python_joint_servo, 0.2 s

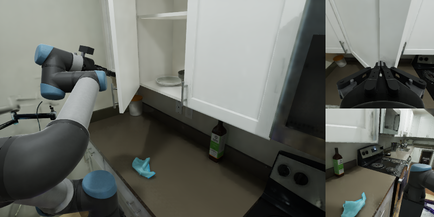R joints -123 -126 118 -134 -141 32, 223 241 630, 92 -1 -39, -1 -100 0, 1. Camera -178 -551 828, 61 68 -40, 74 -67 0
arm.servo_j([-2.141, -2.193, 2.054, -2.334, -2.463, 0.551])
arm.gripper.move(0.001)

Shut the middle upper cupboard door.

arm.servo_j([-2.636, -2.305, 2.120, -2.514, -2.072, 0.224])
